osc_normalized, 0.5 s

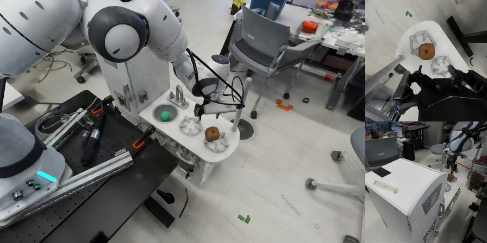R 653 -183 145, -1 2 -100, -78 62 2, 85. Camera 101 -501 900, 47 41 -78, 67 -74 0

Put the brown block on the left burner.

[-0.024, -0.117, -0.028, -0.019, -0.002, -0.016, -0.94]
